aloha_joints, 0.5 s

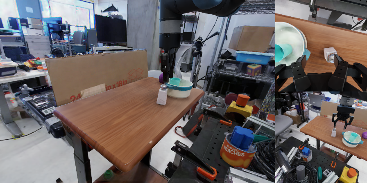R joints -196 -68 100 -118 -93 149, 582 -45 105, -10 -3 -99, -26 96 0, 60. Camera 337 432 251, 59 -71 -38, -75 -66 6
[-3.426, -1.179, 1.749, -2.055, -1.628, 2.593, 0.70]

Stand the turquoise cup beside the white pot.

[-3.611, -1.145, 1.722, -2.142, -1.572, 2.893, 0.70]
